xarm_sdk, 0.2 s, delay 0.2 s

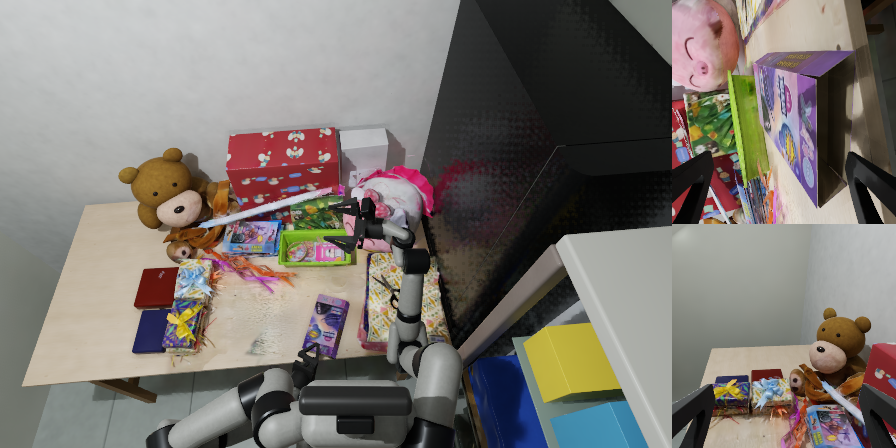R 444 48 480, 12 99 5, 99 -13 6, 89. L 224 112 59, 85 -40 -34, -30 16 -94, 82. Camera -100 12 1296, 55 2 -83, 0 -100 -3
right.set_servo_cartesian([444.0, 48.0, 480.3, 47.2, -85.4, -144.5])
right.set_gripper_position(844)
left.set_servo_cartesian([223.5, 111.5, 59.1, -110.0, 1.0, -115.7])
left.set_gripper_position(779)

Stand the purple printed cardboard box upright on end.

right.set_servo_cartesian([444.0, 48.2, 480.1, 47.1, -85.4, -144.4])
left.set_servo_cartesian([225.5, 109.3, 57.3, -110.2, 0.1, -115.5])
left.set_gripper_position(796)
